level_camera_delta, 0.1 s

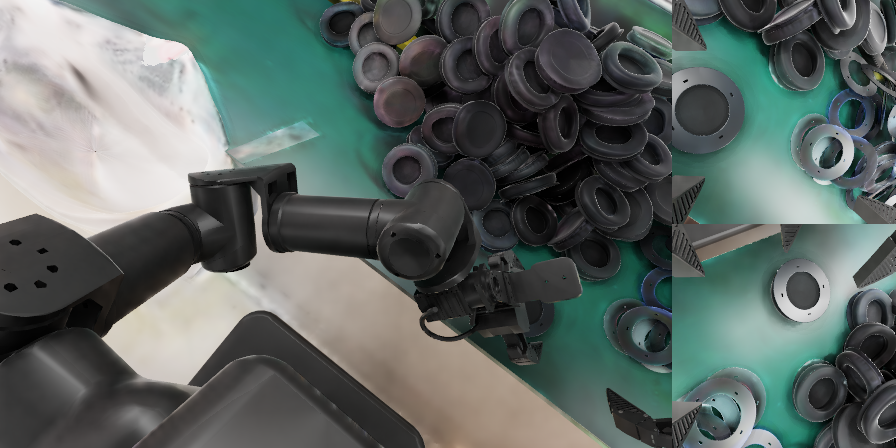R 441 708 -19, -16 90 41, 93 0 37, 108. L 307 734 85, 60 80 6, 11 0 -99, 107. Camera 793, 0 96 29, 100 0 0

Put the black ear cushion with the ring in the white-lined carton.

R500500500 L502504501500500500501
